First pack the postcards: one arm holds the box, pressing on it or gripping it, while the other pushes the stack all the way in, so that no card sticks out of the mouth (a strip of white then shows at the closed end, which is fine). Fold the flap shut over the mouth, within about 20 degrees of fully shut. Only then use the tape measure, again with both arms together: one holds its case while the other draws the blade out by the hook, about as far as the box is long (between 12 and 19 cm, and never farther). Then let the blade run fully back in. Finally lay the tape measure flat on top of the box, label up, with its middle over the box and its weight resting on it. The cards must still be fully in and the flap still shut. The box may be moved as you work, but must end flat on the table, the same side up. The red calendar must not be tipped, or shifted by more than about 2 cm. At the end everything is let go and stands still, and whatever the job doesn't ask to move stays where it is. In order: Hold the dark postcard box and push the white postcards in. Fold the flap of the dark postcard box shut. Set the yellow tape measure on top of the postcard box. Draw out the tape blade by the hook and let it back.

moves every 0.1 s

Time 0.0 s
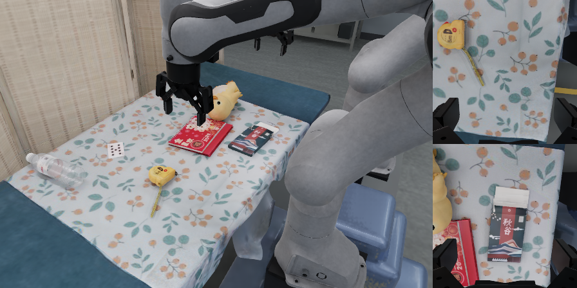C537 R546613538499600500585501448085e648531476 L480611431496600503586505449085e586532369

R500503500499503500500 L502503504500503500460
R500506500498505501500 L505506509500506500460
R501514501497510501500 L511514519501511500460
R500519502496515502500 L514519526502515500460
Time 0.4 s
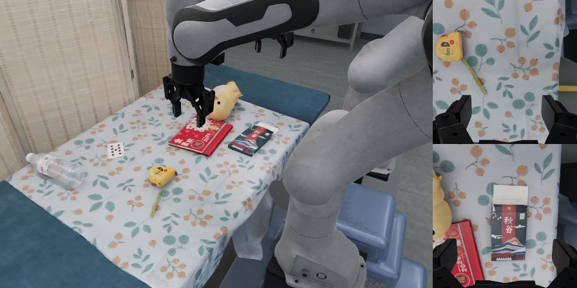C537 R546615538498600497581500441085e648531476 L482613434496600503581505441064e585532368

R500515501497510501500 L510515519502510500460
R499513501497510501500 L508513518501510501460
R500515501495514501500 L511514521501514501460
R500516502496511502500 L512516522501512500463
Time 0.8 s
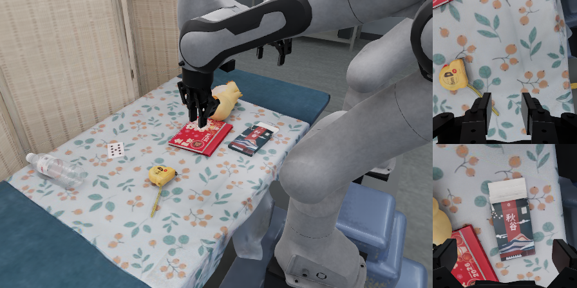C537 R546623538495600492567497426085e645530476 L488621444496600506567507426024e582531366

R500517502496511502500 L511517521502511500472
R499516500496514502500 L510515522502514500480
R501515501496512501500 L512515522502512500489
R500516502497512501500 L512517522501512500500
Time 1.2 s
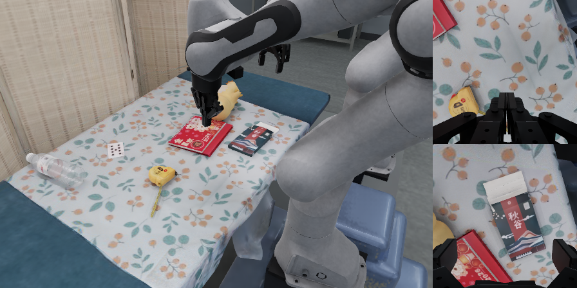C537 R547629539491599488553494415085e643529477 L493627452497600508552508415001e576529367

R499516501496514502500 L512516523501515500500
R500515501497511502500 L512515521501512500500
R501517501496511501500 L511515522502511500500
R500516501495515501500 L511516522502514500499
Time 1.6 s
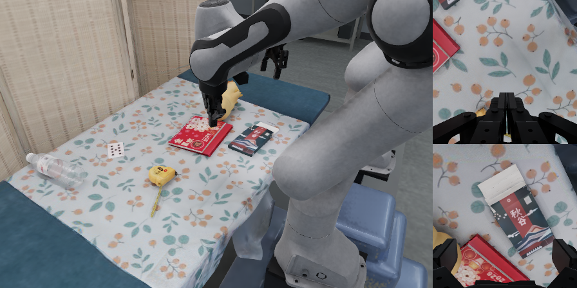C537 R547635539486598484536490407085e641529478 L498633460499599510534510407001e571527370

R500515502496512502500 L512515521501512500499
R500516502497511502500 L511516522501512500499
R499516501496514502500 L512516523502515500499
R500516501496511501500 L512514521502512500499
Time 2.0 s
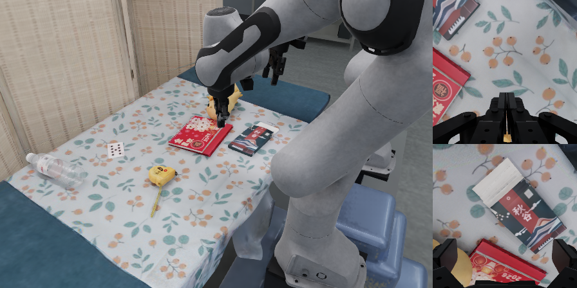C537 R547641539481597482520486403085e639528479 L503639468501599511517511402001e565525374

R500517502496511501500 L511516522501511500499
R499516501496514502500 L511515523501514500499
R500515502497512502500 L512515522501512499499
R501516501497512501500 L511516522502512500499
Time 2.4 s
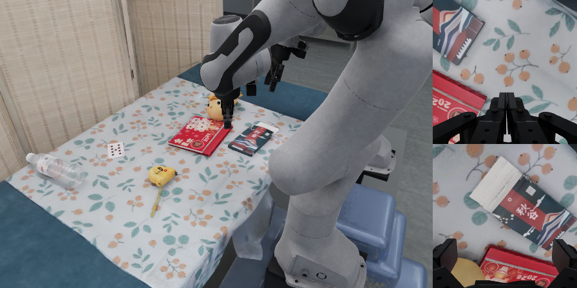C537 R547648540475595481501481402085e636526482 L509646477503599512497512401001e558523383

R499516501495514501500 L511515523502515500499
R500515501496511502500 L512514521501511500499
R500517501497511502500 L511516522501511500499
R499516501496514502500 L511516524502515500499
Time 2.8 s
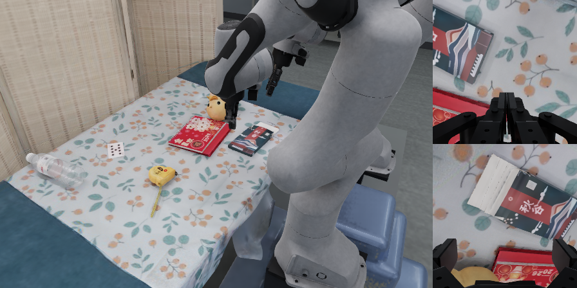C537 R548654540470593481484475405085e632525486 L514652485505599513478514404001e553523392

R500516500496512501500 L512514521501512499499
R500516502497512501500e483496511 L511516523501512500499
R499515502496514502500e483497511 L511515524502515501499
R500516501497511501500 L513515521502511500499
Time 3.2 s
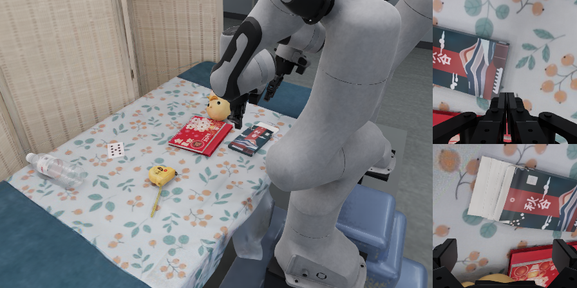C537 R548661541464592482466469411085e627524491 L519658494507599514459516410001e549524402

R500517501497511501500 L512518521501511499499
R498515502496513502500 L510517522501514500499
R500515501496511502500 L511516522501512500499
R500517502498509501500 L508519515501506500499
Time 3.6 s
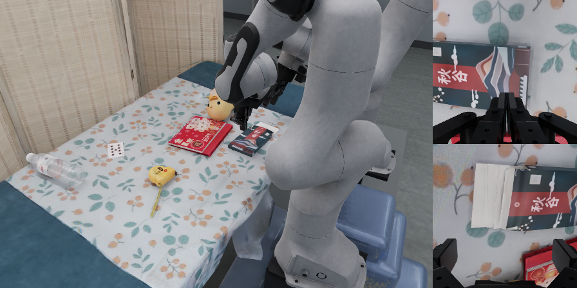C537 R548667541460590483453464420085e620523497 L524665502510599513445516418001e546527413

R498516502498508501500 L502518506501503500499
R500518501498507501500 L501518504501503500499
R499514502498505501500 L502515505
R498509503500504501500 L502511505500501500499
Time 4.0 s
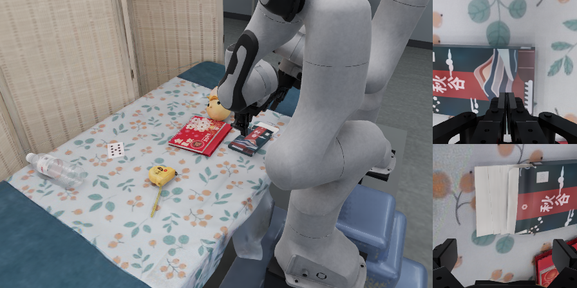C537 R548672541457589484447461425085e613523502 L524671503510599514443517420001e544529418

R499508500 L501508503
R500508500 L500508502
R500508501 L499508501
R499508501 L500508501
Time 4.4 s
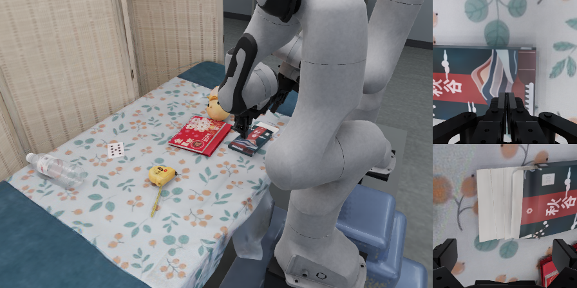C537 R549676541457589485445462426085e608524504 L525675504510599513442516420001e543531421

R499508500 L500508501
R499507500 L500506502
R499504501 L500503502
hold
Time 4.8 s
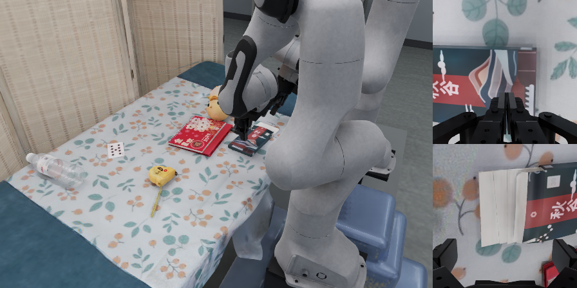C537 R548678541457589485445462426085e605524506 L525677504510599513442517420001e543531423

hold
hold
hold
R498504497 L500506501
R497508495 L500510501
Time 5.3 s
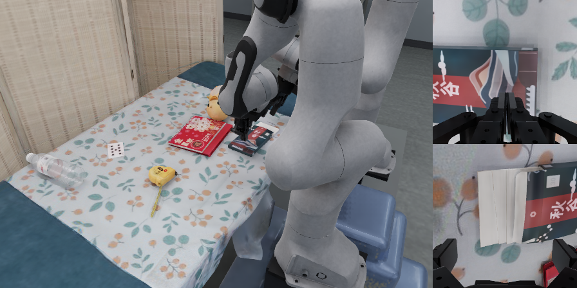C537 R548678541457589485445461426085e604524506 L525677504510599513442517420001e543532423

R494512492 L500515501
R493514492 L501514501
R493512493 L500510501
R496510495 L500507501
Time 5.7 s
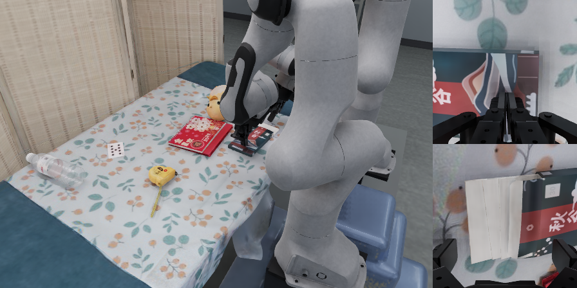C537 R546684538457589485445461426085e596526508 L525682504510599513442517420001e541534427

R497506498 L500504501
R498505499 L500504500
R497503497 L500504500
R495501495499500501500 L500504500
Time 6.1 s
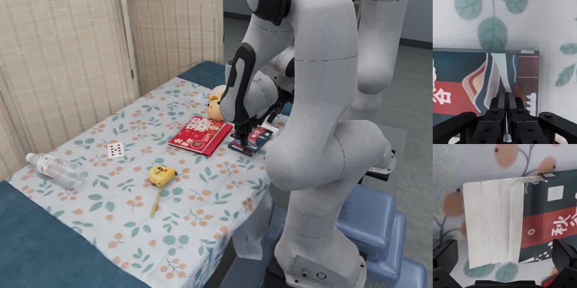C537 R545685537457589485445461426085e594527509 L525682504510599514442517420001e541534427

R493500491 L500504500
R493500490 L500504500
R493500489499500500500 L500504500
R493500489498500501500 L500504500
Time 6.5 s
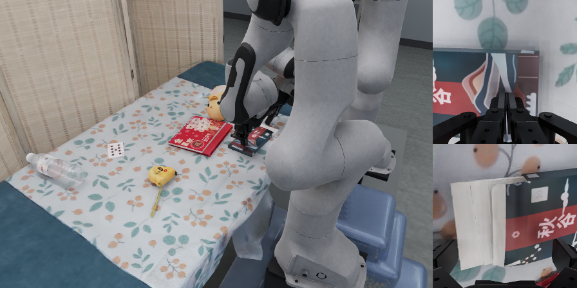C537 R543685534456589485446460426085e593527508 L525682504510599514442517420001e541534427

R493500489 L500504500
R493500489 L500504500
R493500488 L500504500
R492500488499500500500 L500504500
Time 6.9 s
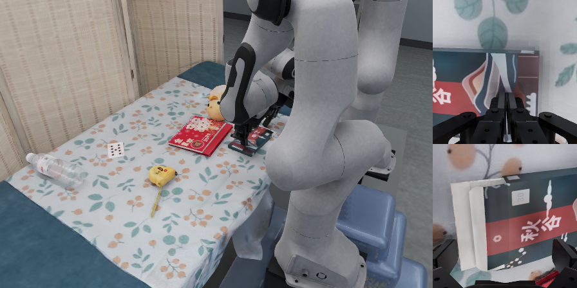C537 R540685530455588483446459427085e593527507 L525682504510599514442517420001e541534427

R492500489 L500504500
R493500489498500501500 L500504500
R493501489 L500504500
R493501489 L500504500
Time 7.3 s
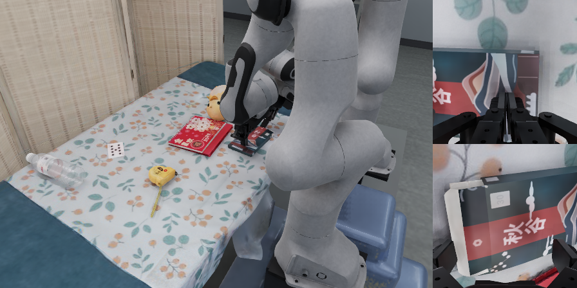C537 R537685527454587482446457427085e592527507 L525682504510599514442517420001e541534427

R495498491493500505500 L500504500
R497495495486500509500 L500504500
R502493500482500512500 L500504500
R504492503484500511500 L500504500
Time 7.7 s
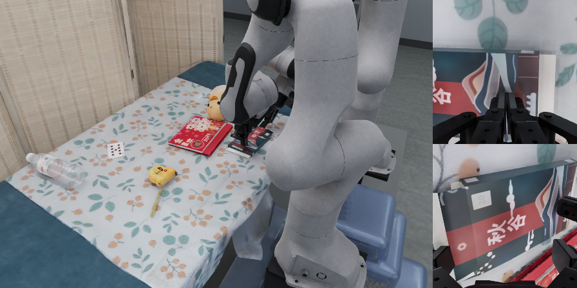C537 R536682525443575468453438437085e593528510 L525682504510599514442517420001e541534427

R502494501485499511500 L500504500
R501495500484499511500 L500504500
R499498498488499507500 L500504500
R498500496494499503500 L500504500
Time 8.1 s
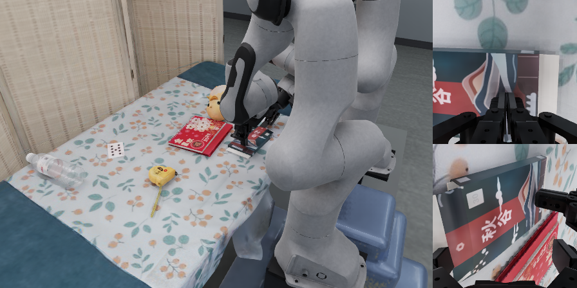C537 R536680525434560455463422450085e591530518 L525682504510599514442517420001e541534427

R497500494 L500504500
R496499493 L500504500
R496500494 L500504500
R496500494 L500504500
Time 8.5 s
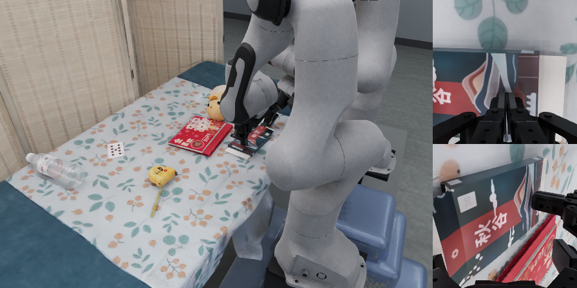C537 R535680523434560454463421450085e590530517 L525682504510599514442517420001e541534427

R498500495 L500504500
R499499496 L500504500
R499499496 L500504500
R499499496 L500504500
R499499496 L500504500
R499499496 L500504500
R499499496 L500504500
R499499496 L500504500
R501498499502500499500 L500504500
R503498501504500497500 L500504500
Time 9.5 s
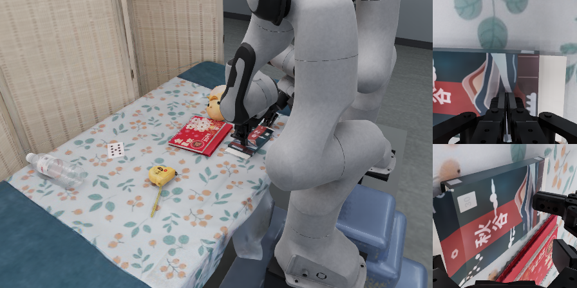C537 R535680523434560455463422450085e590530517 L525682504510599514442517420001e541534427

R509497510504500497500 L500504500
R513497519503500498500 L500504500
R515492522 L500504500
R513484518 L500504500
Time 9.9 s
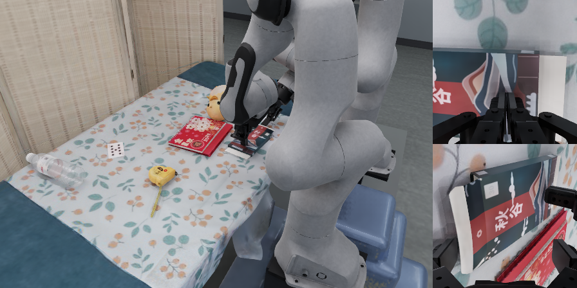C537 R539678530436564458461426446085e595528516 L525682504510599514442517420001e541534427

R501482500 L500504500
R494486489 L500504500
R488496480 L500504500
R486500481 L500504500
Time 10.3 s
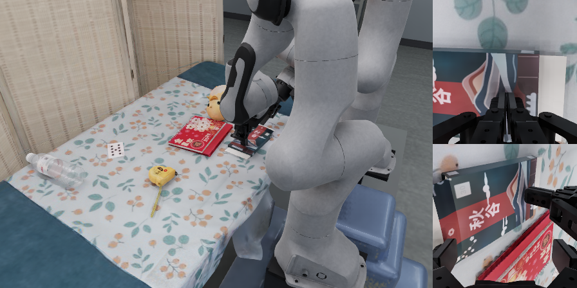C537 R537673526436564457461425446085e601526511 L525682504510599514442517420001e541534427

R493506492 L500504500
R501511501 L500504500
R503513507 L500504500
R500512504 L500504500
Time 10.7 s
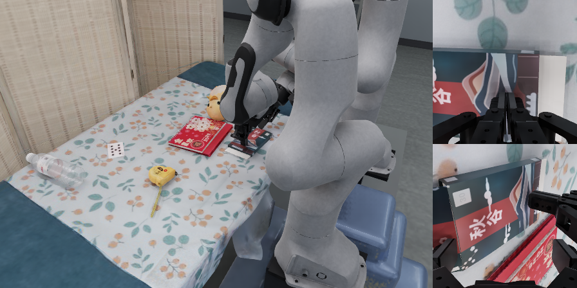C537 R536677524436564457461425446085e597527513 L525682504510599514442517420001e541534427

R498508499 L500504500
R496505496 L500504500
R496503495 L500503500
R496503494 L500504500
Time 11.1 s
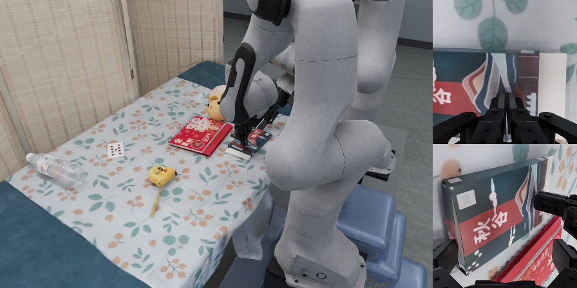C537 R535679524436565458460426446085e594528514 L525682504510599514442517420001e541534427

R496502494 L500504500
R497501495 L500503500
R500497498 L500503500
R502494502 L500504500
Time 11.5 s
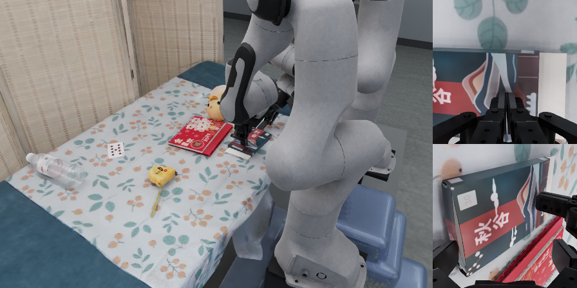C537 R535680524437565458460426446085e593528514 L525682504510599514442517420001e541534427

R506491507 L500504500
R509489511 L500504500
R510490513 L500504500
R509491511 L500504500
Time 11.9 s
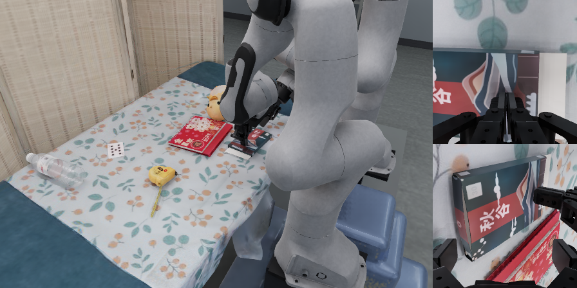C537 R538676527436565458461426446085e598527513 L525682504510599514442517420001e541534427

R505495506 L500504500
R502498502 L500504500
L500504500
L500504500
L500504500
L500504500
L500504500
L500504500
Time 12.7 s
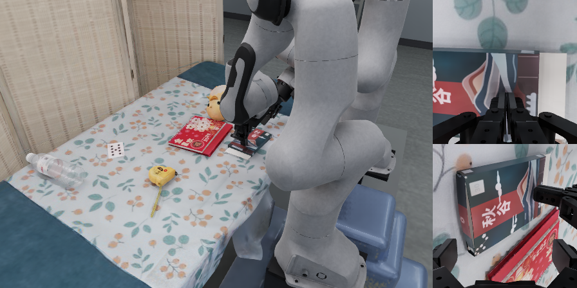C537 R539675528436564458461426446085e599527513 L525682504510599514442517420001e541534427

R502496501500500500460 L500497500500501500540
R503492502500500500460 L500490500500501500540
R506482504500501500460 L496474497500498500540
R508476505500501500460 L493459494500495500540
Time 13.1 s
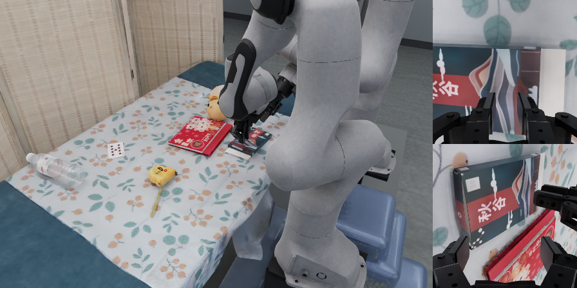C537 R539672529436565458460426446064e604525511 L524679505510598514443518420022e542533425

R504470502503497502460 L483467486499489500540
R499468498505493503466 L475484480498483500540
R498482497503495502475 L480502486499489501540
R492489494505494503484 L481500489500489502539
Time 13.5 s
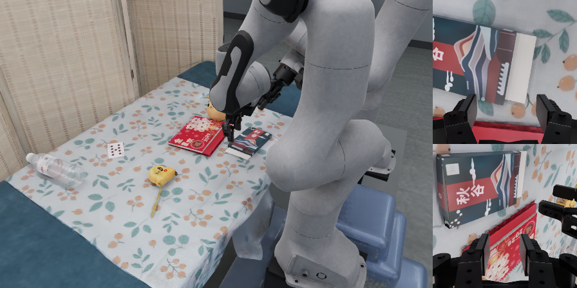C537 R539660530437565457466427440028e619523501 L516670499507599515457517411054e543528415

R487494490508491505493 L479498487500484501531
R479488488510489506500 L469499479499481501522
R480487489510489506500 L468499478499481501514
R482489490510489506500 L472498482499481501506
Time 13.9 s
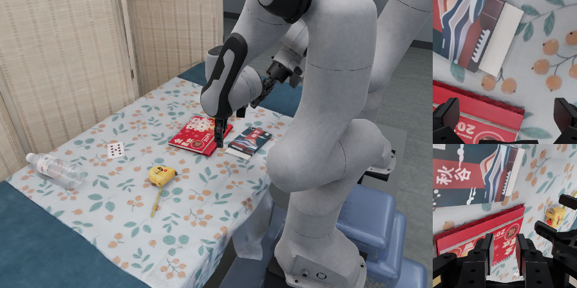C537 R533656526439566456482434427021e621523498 L505669493502599516482516403085e542528413

R481490490510489507500 L472498481499481501500
R480489489510489507500 L470498480499481501500
R481489488510490506500 L470498481500481501500
R481488489510490506500 L471498481500481501500
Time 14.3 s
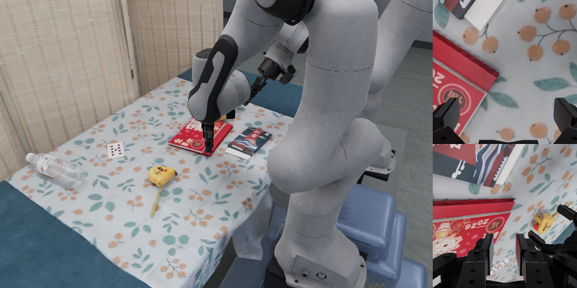C537 R525651522440567456501446416021e622523497 L492669486497599515511515402085e540527411

R480488488510489507500 L471498481499481501500
R480489489510489507500 L471499481499482501500
R481490490510489506500 L470498482499482501500
R481490489510489506500 L470499482499481501500
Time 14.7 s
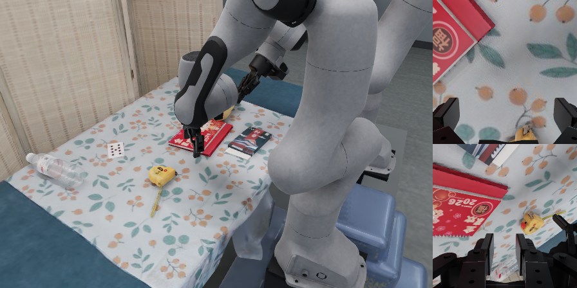C537 R516646517441568457522462410021e622523495 L478668477492599513541515410085e537527409

R481489489509489506500 L470500482499481501500
R482489489509489506500 L471500482499481501500
R481489490510489507500 L470500482499481500500
R481490490510489507500 L469499482499481500500
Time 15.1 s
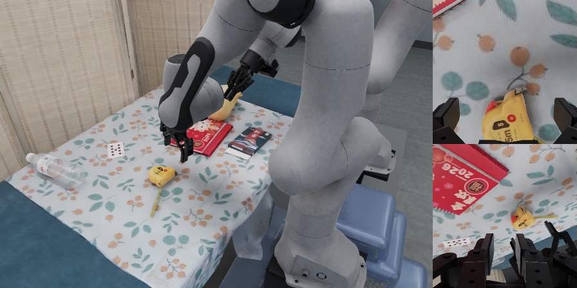C537 R508640512442569457540479411021e622523494 L465668470488599509565515425085e535528409

R482491490509490506500 L472499483499482501500
R488496493506494503500 L483500490499489501500
R490497495505495502500 L488502492499492500500
R492497495505494503500 L487503493500491500500
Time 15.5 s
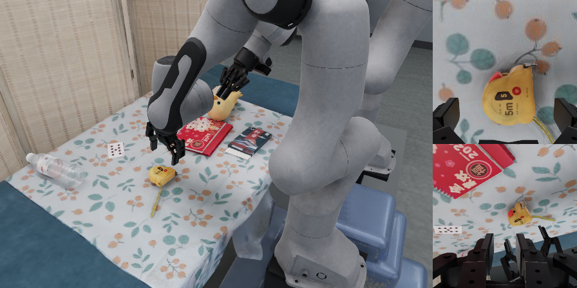C537 R503637509442570458550490414021e621523494 L457668465486599506577515438085e532529410

R490495495504494503500 L484503490499491500500
R492497496503495502500 L488502492499492500500
R495500498503497501500 L493501496499495500500
R495500498502498501500 L497504498
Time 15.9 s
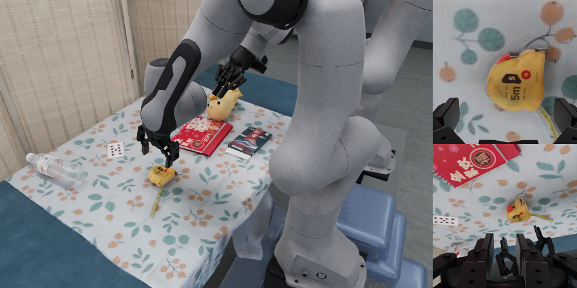C537 R500636508443570458555495417021e620523494 L453669463485599505582515445085e530530412

R496500497502498501500 L500507499
R495499497502497501500 L500508500
R496499498502497501500 L499507501
R496500498502497501500 L499507500
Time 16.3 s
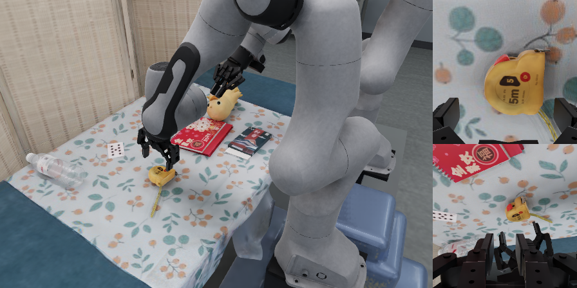C537 R499635507443571458558498419021e620523494 L453672463485599504582515445085e529531414

R497500498 L499506500
R498501498 L500503500
R499502499
R499502500
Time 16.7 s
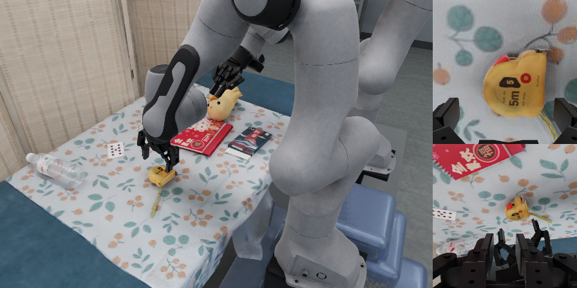C537 R498634507443571458559500419021e619523494 L453674463485599504582515445085e528532415

R499502500
hold
hold
hold
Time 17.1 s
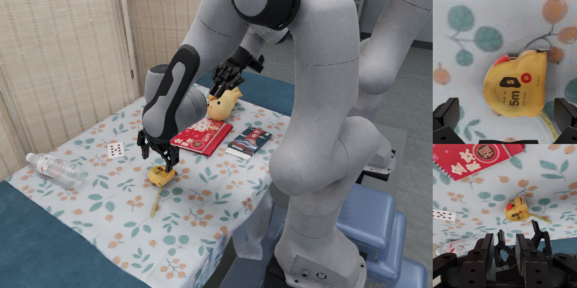C537 R498635507444571458559499420021e619523494 L453673463485599504582515445085e528532415

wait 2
L500507500
L500513500
L499519501
L498518501
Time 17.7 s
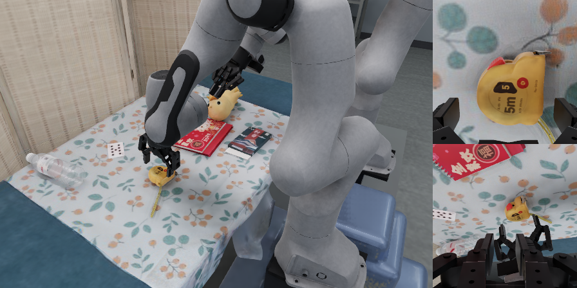C537 R498635507443571458559499420021e619523494 L453678462485599504582514445085e526534418

L498514502
L498511501
L499507501
L499507501
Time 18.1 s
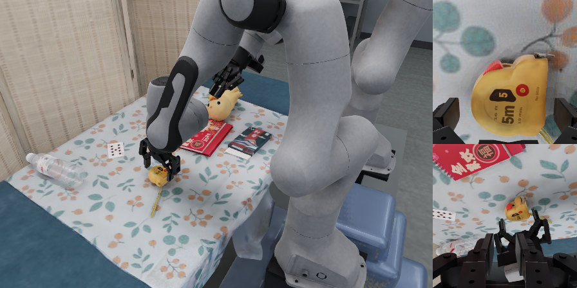C537 R498635507443571458559499420021e619523494 L453682462485599504582514445085e524536420

L498507502
L498509501
L498509501
L499507501
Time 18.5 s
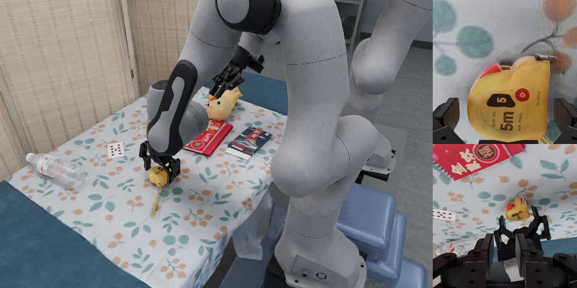C537 R498635507443571458559499420021e619523494 L453685462485599504582514445085e522537422

L499504502
L499502502
L498501501
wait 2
L499502501
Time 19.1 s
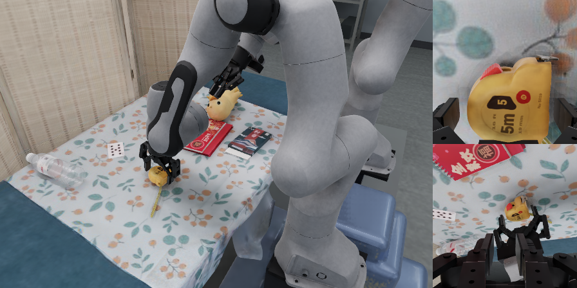C537 R498635507443571458559499420021e619523494 L453685462485599504582515445085e522538422

hold
hold
hold
hold
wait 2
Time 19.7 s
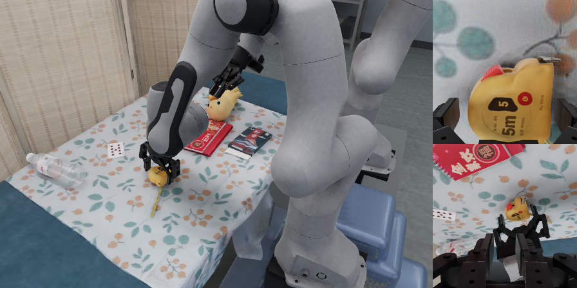C537 R498635507443571458559499420021e619523494 L453686463485599504582515445085e522538422

L501500500500500500460
L501500500500500500460
L500500500500500500460
L500500500500500500460
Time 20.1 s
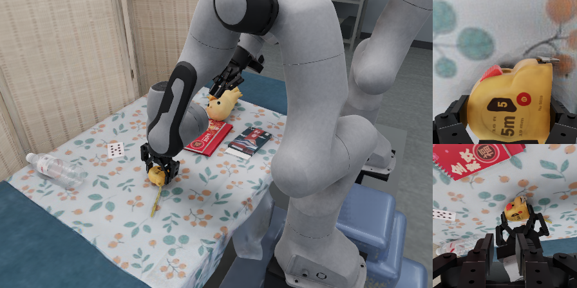C537 R498635507443571458559499420021e619523494 L453686463485599504582515445064e522538422

L500500500500500500460
L500500500500500500460
L500500500500500500460
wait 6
L500493500
L500487499
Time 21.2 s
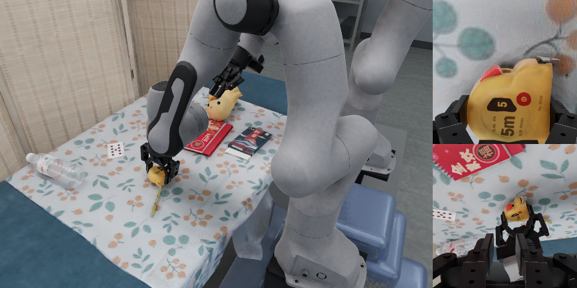C537 R498635507443571458559499420021e619523494 L453685463485599504582515445064e522537421

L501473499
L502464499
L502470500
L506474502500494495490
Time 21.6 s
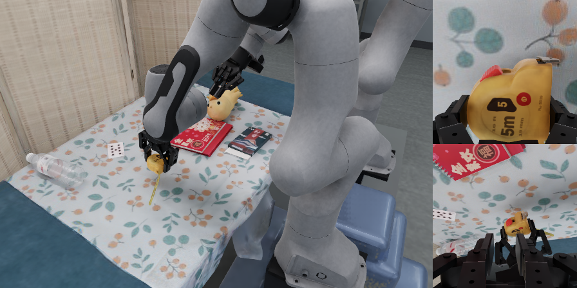C537 R498635507443571458559499420021e619523494 L453673463486599504583514447062e529531414

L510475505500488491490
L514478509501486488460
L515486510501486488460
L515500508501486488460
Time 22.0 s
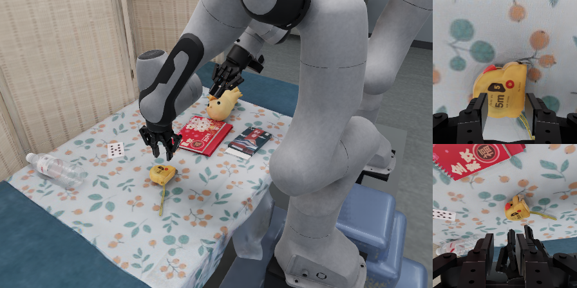C537 R498635507443571458559499420021e619523494 L459666466501600504594500465031e531529410

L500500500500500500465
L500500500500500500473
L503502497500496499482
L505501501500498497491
